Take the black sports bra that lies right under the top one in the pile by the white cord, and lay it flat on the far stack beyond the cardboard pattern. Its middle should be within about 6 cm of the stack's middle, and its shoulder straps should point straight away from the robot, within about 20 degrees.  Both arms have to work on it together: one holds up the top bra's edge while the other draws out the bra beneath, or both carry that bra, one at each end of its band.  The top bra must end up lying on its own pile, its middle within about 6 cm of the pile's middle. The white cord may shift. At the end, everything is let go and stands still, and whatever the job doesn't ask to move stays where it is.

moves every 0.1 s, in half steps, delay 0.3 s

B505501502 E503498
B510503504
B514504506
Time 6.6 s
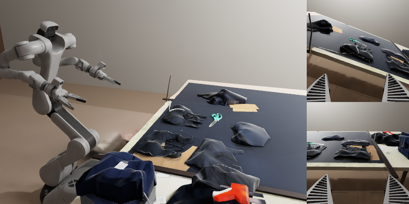C519 R390649663589535472469502405119e242608736 L431651784589535470482467407119e271608823 E500530

B518505506
B520506506
B521506507
B522507508
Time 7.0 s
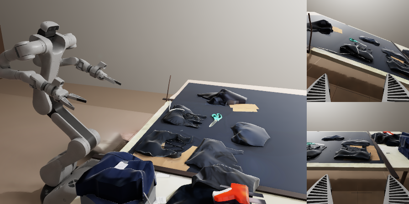C519 R392649663589535472469502405119e244608735 L432651784589535470482467407119e272608823 E500530

B522507508
B522507508
B522507507
B521507507
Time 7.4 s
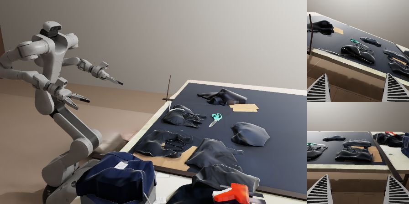C519 R398649663590535473471502404119e249608733 L437651785589535471483467407119e276608821 E500530

B521507507
B521507507
B521506507
B522506507
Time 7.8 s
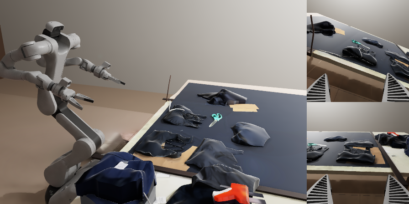C519 R404649664590535474472502404119e254608732 L441651786590535473485467407119e280608820 E500530

B522506508
B522507508
B522507508
B521507507
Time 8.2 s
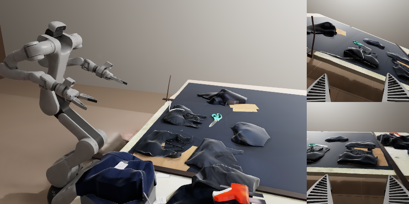C519 R410649664590535476473502404119e259608730 L445651787590535474486467407119e283608819 E500530

B521507507
B521507507
B521507507
B522507508
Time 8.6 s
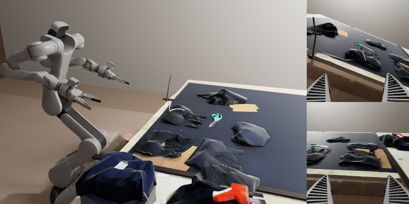C519 R416649665591535477475502403119e264608728 L449651788590535475487467406119e287608818 E500530

B522506508
B522506508
B522506507
B521507507
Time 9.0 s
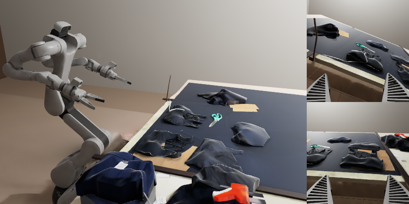C519 R422649666591535478476502403119e269608727 L453651790591535477489467406119e291608816 E500530

B521507507
B521507507
B521507508
B522507508
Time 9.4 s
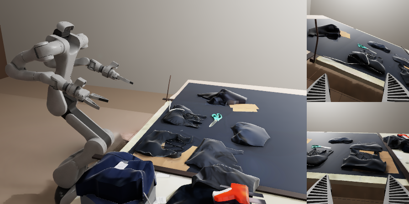C519 R428649666591535480478502403119e274608725 L458651791591535478490467406119e295608815 E500530

B522506508
B522506507
B522506507
B521507507
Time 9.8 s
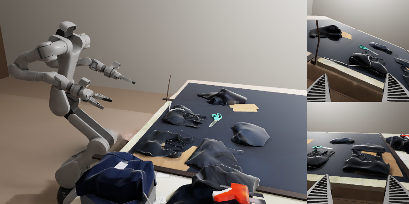C519 R434649667592535481479502402119e279608724 L462651792591535479492467406119e298608814 E500530

B521507507
B521507508
B521507508
B522506507
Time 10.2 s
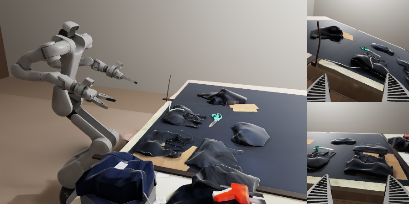C519 R440649668592535482481502402119e285608723 L466651793592535481493467406119e302608813 E500530

B522506507
B522506507
B522507508
B522507508
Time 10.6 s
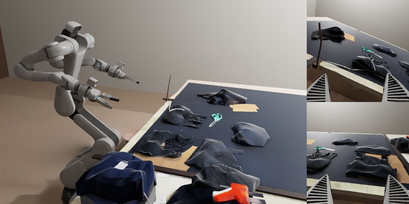C519 R446649669592535484482502402119e290608722 L470651795592535482494467406119e306608812 E500530

B521507507
B521507507
B521506507
B521506507
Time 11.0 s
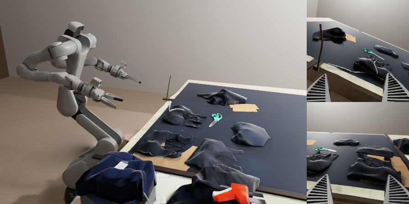C519 R452649671592535485484502401119e295608720 L474651796592535484496467406119e310608811 E500530

B522506508
B522506508
B522507508
B522507507
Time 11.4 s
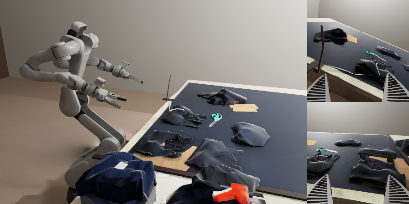C519 R457649672593535487485502401119e300608719 L478651798592535485497467406119e314608810 E500530

B522507507
B522507507
B521506507
B521506507
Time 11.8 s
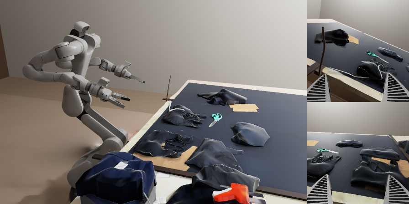C519 R463649673593535488487502401119e305608718 L482651800593535486499467406119e318608810 E500530

B521506508
B521506508
B522507508
B522507507
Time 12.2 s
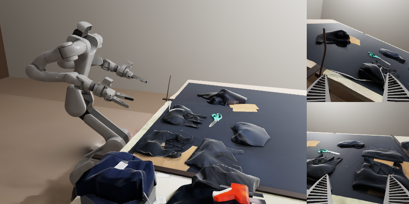C519 R469649675593535489488502401119e310608718 L486651801593535488500467406119e321608809 E500530

B522507507
B522506507
B522506507
B522506508
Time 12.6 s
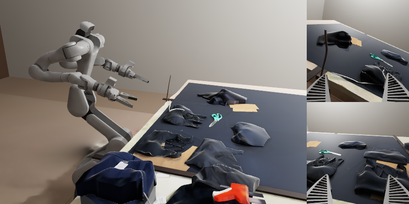C519 R475649676593535491489502401119e316608717 L490651803593535489501467406119e325608808 E500530

B522506508
B517505506
B512504503
B507503501
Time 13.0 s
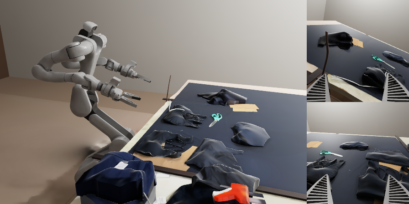C519 R481649678593535492491502400119e321608716 L494651805593535490503467406119e329608808 E500530

hold
hold
hold
hold
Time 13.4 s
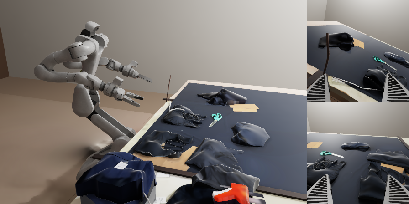C519 R484649679593535493491502400119e324608716 L496651806593535491503467406119e332610808 E500530

R510510525514504499500 L514506481494504501495
R521518550528508497500 L527514463488508503495
R525526558534510497492 L538516454484508503491e544568536
R527526554534512497492e518518516 L542512452482508504494e550568544
R525528552534512499491e517518512 L542516452484508505491
R525526554534510497500 L542514454482506506495
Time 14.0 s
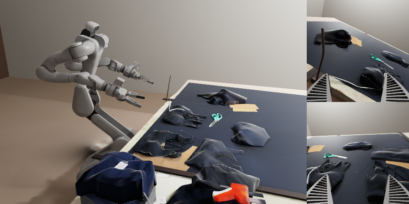C519 R487652687593535494488517402115e326609720 L500654800592536485501460408111e337616809 E500530

R525528552534510497493 L544512456480504506491e565564510
R527526548534510497500e519518514 L546514458481504508494e568560514
R526526544534512497493e516520505 L546516458481504510491
R524526546534510497495 L548514455481502508495
